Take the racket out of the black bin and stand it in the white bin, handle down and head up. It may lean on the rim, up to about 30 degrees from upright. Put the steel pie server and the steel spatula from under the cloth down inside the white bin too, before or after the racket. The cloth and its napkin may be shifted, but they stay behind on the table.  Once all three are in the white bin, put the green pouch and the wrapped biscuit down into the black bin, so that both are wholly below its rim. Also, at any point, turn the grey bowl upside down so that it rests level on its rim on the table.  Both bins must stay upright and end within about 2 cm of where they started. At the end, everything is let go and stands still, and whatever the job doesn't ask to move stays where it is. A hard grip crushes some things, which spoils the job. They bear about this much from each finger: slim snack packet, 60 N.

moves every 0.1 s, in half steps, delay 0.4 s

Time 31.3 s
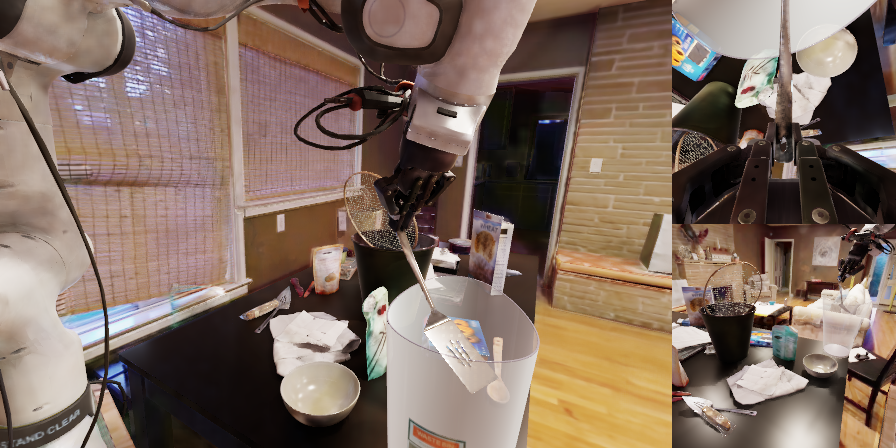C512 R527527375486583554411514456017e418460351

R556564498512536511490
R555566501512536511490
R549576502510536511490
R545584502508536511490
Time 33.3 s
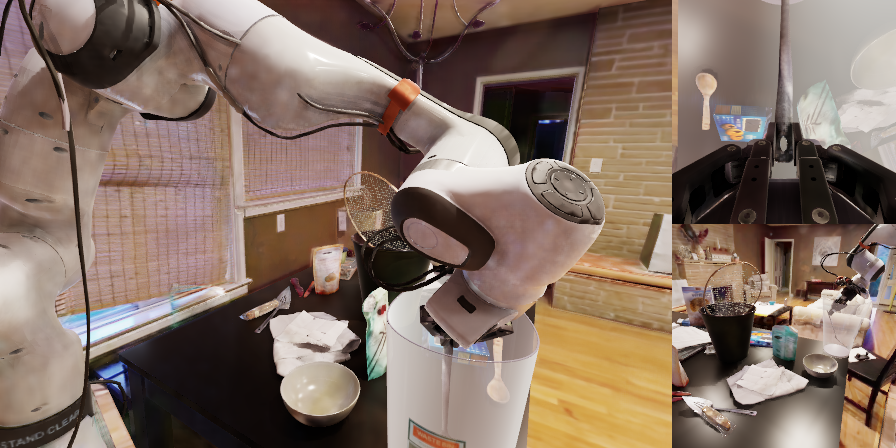C512 R549573372501577564401494509017e442472355

R492498501
R494496499
R496496499
R498498498
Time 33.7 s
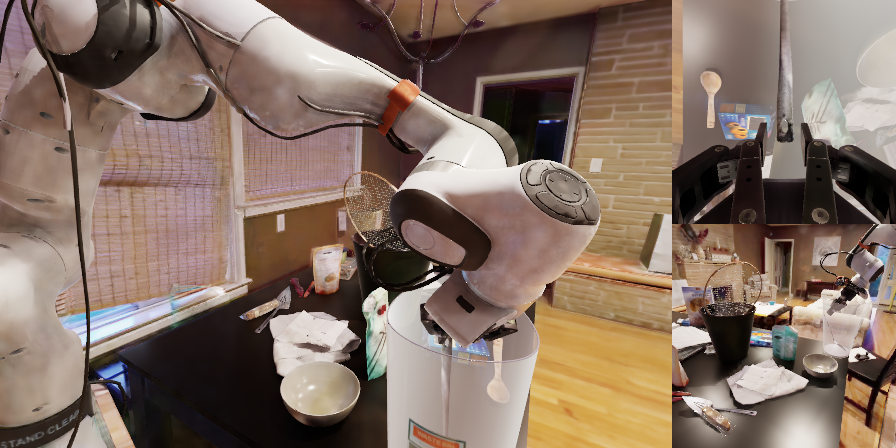C512 R550573373503576565401495511032e442472356

R498500500
hold
hold
R500484488
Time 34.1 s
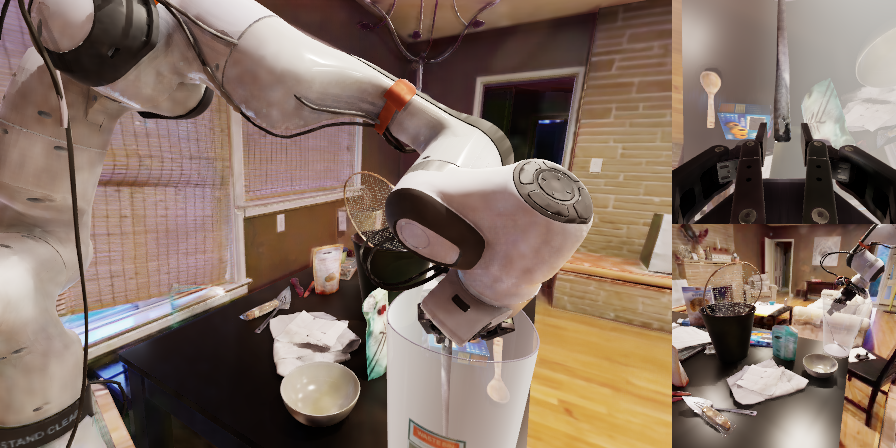C512 R549573373504576564401495511032e441471356

R500468474
R498442458
R495420448
R493400445
R491386445
R491382449499498506500
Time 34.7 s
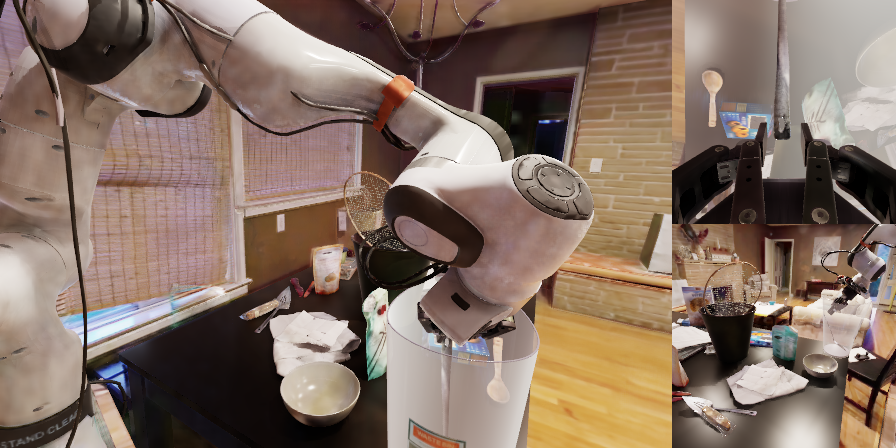C512 R550571372505576565401496512032e440470355

R491382451497498508500
R492394457497500508500
R493406461495500509500
R494440471495498511500
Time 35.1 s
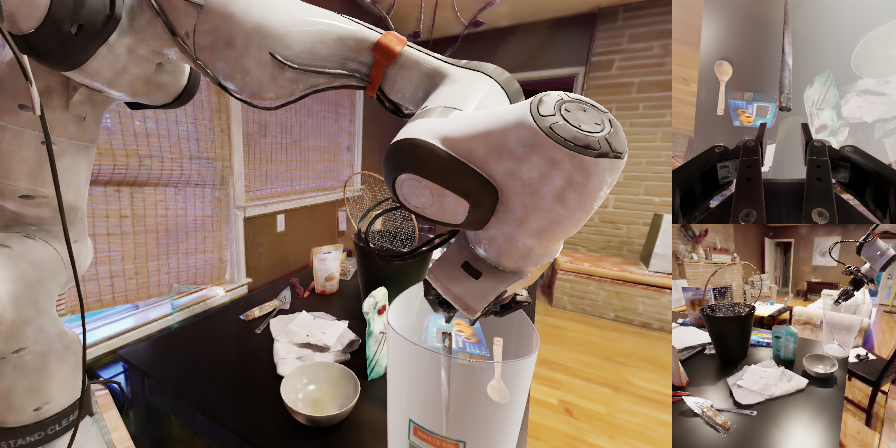C512 R549557365507575565401499512032e436468353

R493470479495498511500
R496494484495498511500
R496504486495498511500
R496506486495498511500
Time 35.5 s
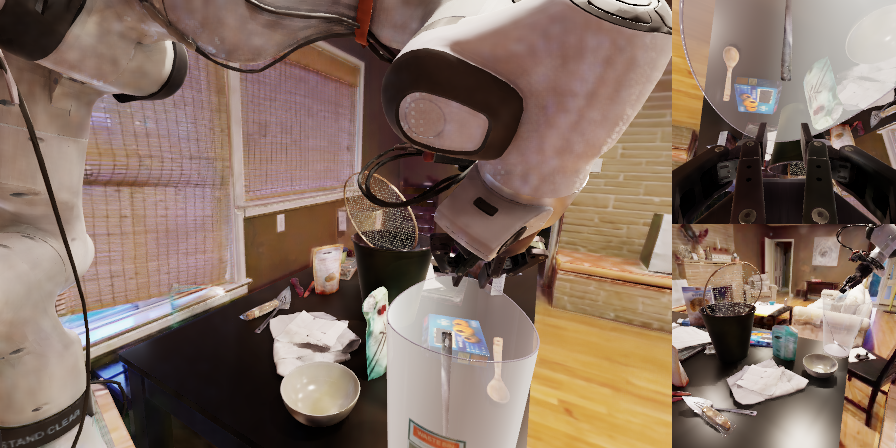C512 R549539359508574566401500512032e432466351

R496506486495498511500
R500506488495500509500
R503504494497500506500
R504502497
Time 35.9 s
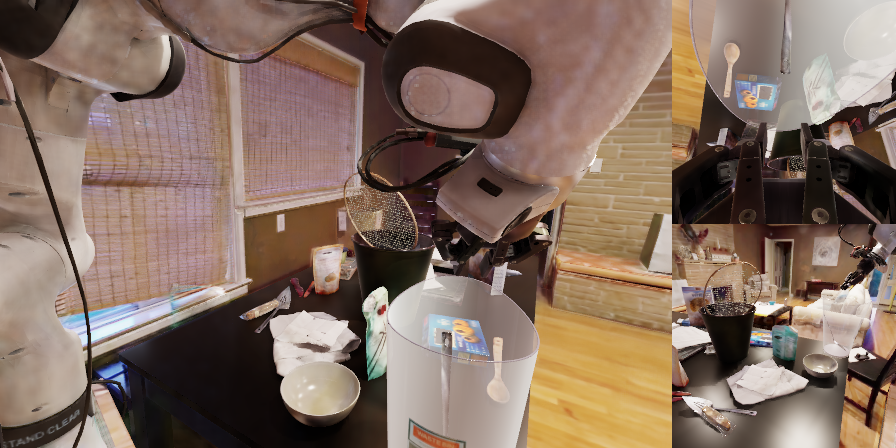C512 R549538359507574566401500511032e432466350

hold
hold
hold
hold
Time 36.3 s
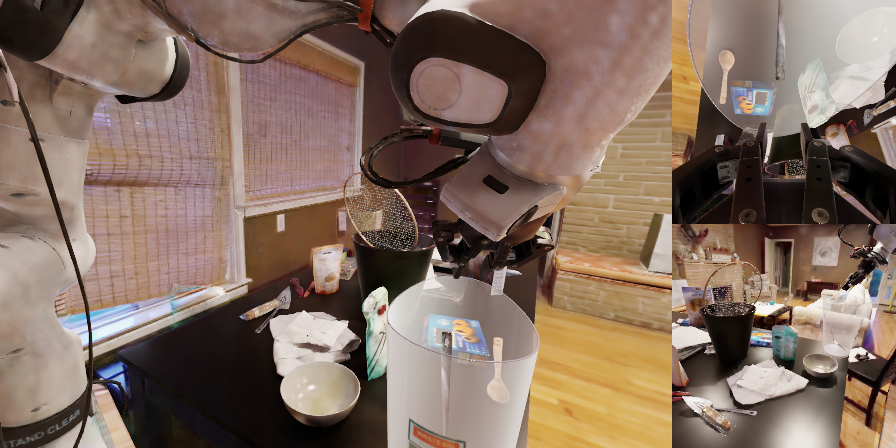C512 R548538357504576565401496511032e433466350

hold
hold
hold
hold
